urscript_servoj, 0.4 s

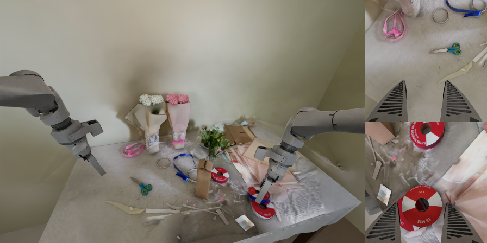R joints 41 -57 -122 -78 52 -42 58, 448 -326 35, -19 28 -94, 76 -57 -32, 110. L joints -67 74 128 -101 -52 59 -42, 501 400 164, 12 -12 -99, -69 -72 0, 94. Base. Camera 47 26 667, 85 0 -52, -1 -100 -1
servoj([0.7178, -1.0010, -2.1316, -1.3609, 0.9007, -0.7347, 1.0056]) # right
rq_move(22) # right
servoj([-1.1694, 1.2940, 2.2367, -1.7565, -0.9156, 1.0376, -0.7317]) # left
rq_move(55) # left
set_base([0.000, 0.000, 0.0000])

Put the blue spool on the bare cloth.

servoj([0.7167, -1.0085, -2.1299, -1.3727, 0.9065, -0.7383, 0.9893]) # right
rq_move(56) # right
rq_move(52) # left
set_base([0.000, 0.000, 0.0005])
